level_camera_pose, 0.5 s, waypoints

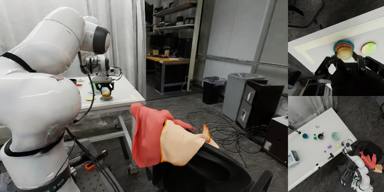R -297 402 1081, -1 98 21, -100 0 -3, 64. Camera 456, 0 36 93, 100 0 0
R426601520499598521400500497064

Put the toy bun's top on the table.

R425598520499598521400499497021
